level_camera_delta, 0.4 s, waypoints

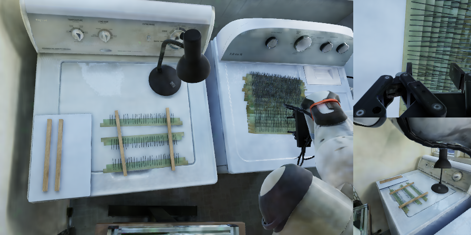R 671 807 213, 0 98 21, -9 -21 97, 58. Camera 875, 20 95 26, 98 -21 0

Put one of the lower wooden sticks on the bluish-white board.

R316466451491438497478
